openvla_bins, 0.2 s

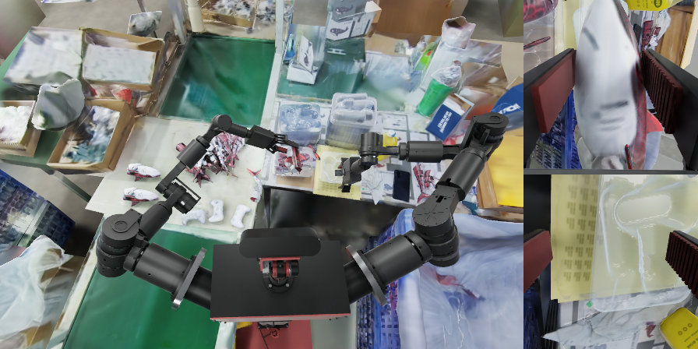R 359 16 1348, -1 17 99, 3 -98 17, 84. L 138 -116 1329, 88 24 41, 48 -43 -76, 48. Camera 1318, -2 -47 -88

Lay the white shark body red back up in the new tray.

117 104 111 130 109 110 255 128 128 128 128 128 128 125
